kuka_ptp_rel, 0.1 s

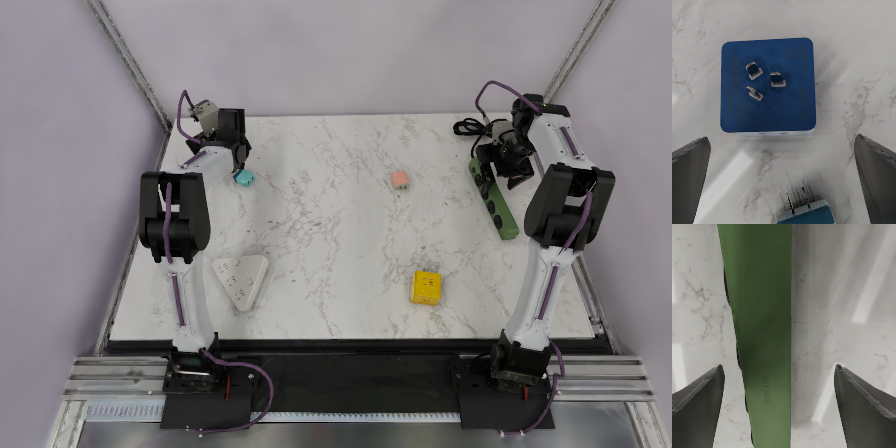R joints -11 135 119 -65 -4 -19, 462 -382 56, 19 6 -98, 18 -98 -3, 67. L joints -3 128 94 -7 -39 -27, 564 364 77, 62 59 -52, 68 -73 -2, 86. Camera -111 15 855, 50 3 -87, 1 -100 -3

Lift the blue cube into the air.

R: PTP_REL {A1 0.02, A2 0.49, A3 -0.92, A4 0.91, A5 -0.03, A6 0.07}
R: GRIP(65.9)
L: PTP_REL {A1 0.61, A2 1.32, A3 0.82, A4 0.90, A5 0.46, A6 0.48}
